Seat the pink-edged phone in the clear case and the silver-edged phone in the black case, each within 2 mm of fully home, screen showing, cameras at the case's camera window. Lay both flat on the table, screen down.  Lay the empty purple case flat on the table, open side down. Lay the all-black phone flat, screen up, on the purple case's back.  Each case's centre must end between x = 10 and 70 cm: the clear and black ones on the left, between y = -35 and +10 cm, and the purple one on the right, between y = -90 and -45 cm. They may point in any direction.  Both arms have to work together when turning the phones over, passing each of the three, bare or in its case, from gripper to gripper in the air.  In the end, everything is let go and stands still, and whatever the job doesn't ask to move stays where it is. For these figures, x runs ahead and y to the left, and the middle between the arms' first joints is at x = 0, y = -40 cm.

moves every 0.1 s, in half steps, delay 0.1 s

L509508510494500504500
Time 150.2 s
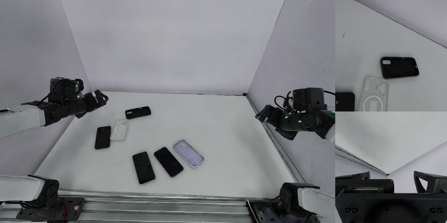C540 R602616369498571571416461538099 L421611391522548585587451505098

L517514521486498507500
L533526540475498513489
L546524555469496517489
L534516543477494514493
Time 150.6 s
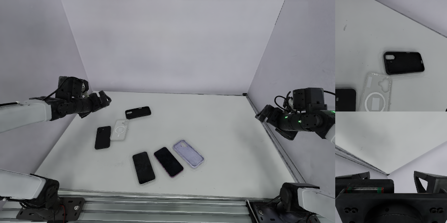C540 R602616369498571571416461538099 L425615395521557580589455509092

L530524541473492517491
L526530540468490519491
L523520536474492515495
L531528540471492516492
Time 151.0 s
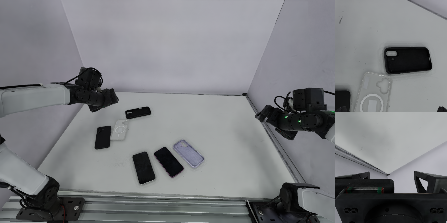C540 R602616369498571571416461538099 L431619403515569571592464516080

L529536533466492518492
L523524532473492517494
L529532533468494519491
L523536523465492520492
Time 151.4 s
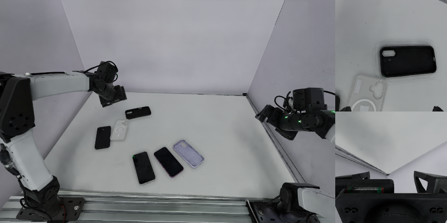C540 R602616369498571571416461538099 L438624411508580560594474522069

L519524526470492518495
L518530519470494518492
L511530505470494518492
L511522509473494517494
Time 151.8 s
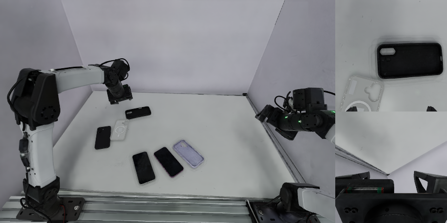C540 R602616369498571571416461538099 L443628417502586551595482526060

L510520507477494514500
L505520498478494515500
L501516494481496514500
L500512496484496512500
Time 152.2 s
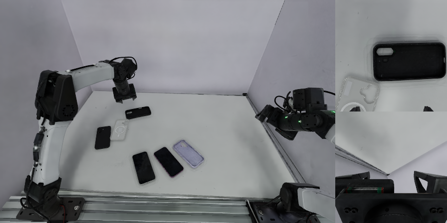C540 R602616369498571571416461538099 L446630421498590543595489528056

L500510496484496511500
L502510496485496509500
L502512496485496509500
L498512490487498510500
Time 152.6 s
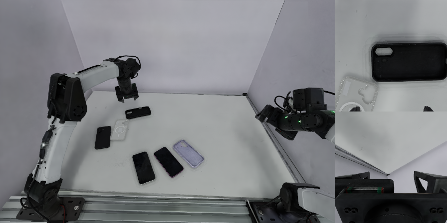C540 R602616369498571571416461538099 L447632423495592538595493530056

L495508487490498509500
L492506483492498508500
L494500489495498507500
L494498493498498505500
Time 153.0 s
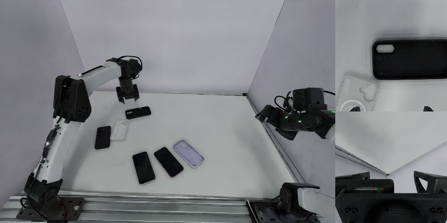C540 R602616369498571571416461538099 L448633423493594535595496530056

L496498494
L496500494
L497502497
hold
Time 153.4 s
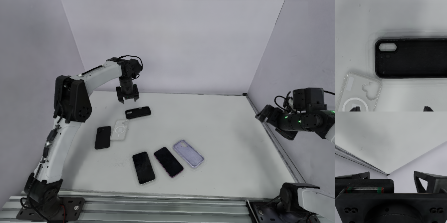C540 R602616369498571571416461538099 L447633422491594534595498530056

hold
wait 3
L485524509
L472548518
L467558521501498498500
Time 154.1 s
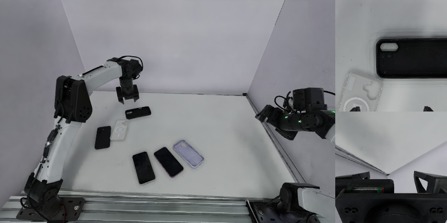C540 R602616369498571571416461538099 L447634422490594533595499531056

L459562528
L455560539506498496500
L462554536506500496500
L477564532504502495500
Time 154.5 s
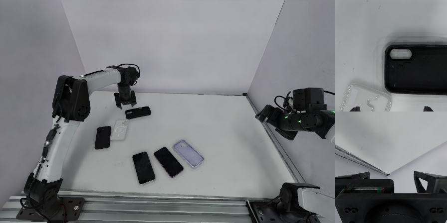C540 R602616369498571571416461538099 L440645425488594532594500534056

L491572525504504495500
L498578519502506496500
L499564513500506496500
L497550516502504496500
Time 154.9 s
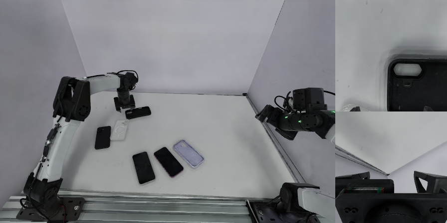C540 R602616369498571571416461538099 L439653427488594533594500534056

L495540515502504495500
L494540513
L493536506
L494534504
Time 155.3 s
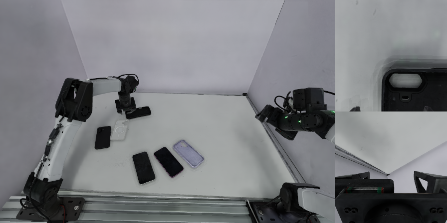C540 R602616369498571571416461538099 L439658429489593534594499533056

L495532502
L496532500
L495532498
L495534498
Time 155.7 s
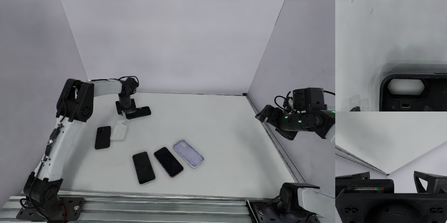C540 R602616369498571571416461538099 L439661429489593535594499533056

L495532498
L495528498
L495524498
L495524498
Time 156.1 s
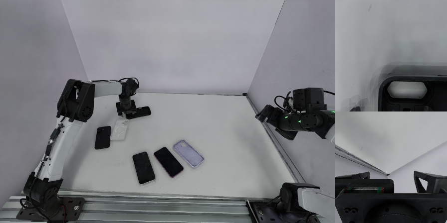C540 R602616369498571571416461538099 L439662429489593535594499533056

L495524498
L495524498
L495522498
L495522498
L495522498496502498460
L495522498496502498460
L488522493496502500460
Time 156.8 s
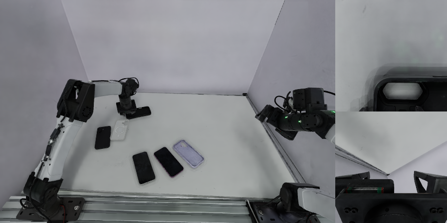C540 R602616369498571571416461538099 L440662430491593536595497532030

L491522490495502502481
L495522491496502500489
L501522492
L500522491
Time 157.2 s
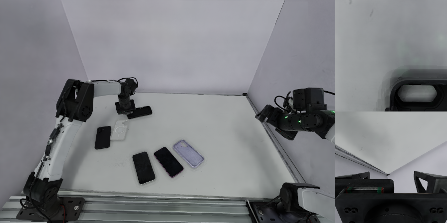C540 R602616369498571571416461538099 L438662430490593536594497533001

L500522491
L500522491
L500522491
L500522491
L500522491
L500522491
L500522491
L500522491
L500522491
L500522491
L500522491
L500522491
L500522491
L500522491
L500522491
L500522491
L501522492
L500522491
L500508491
L500492491
L501462492
L500434491
L497420472496510500500
L495410461499516497500
L489420434502528496500
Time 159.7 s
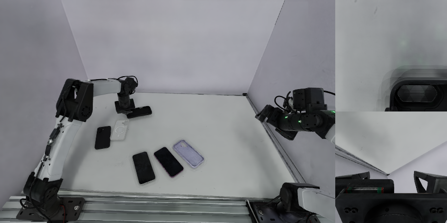C540 R602616369498571571416461538099 L438660428489594532595500531001

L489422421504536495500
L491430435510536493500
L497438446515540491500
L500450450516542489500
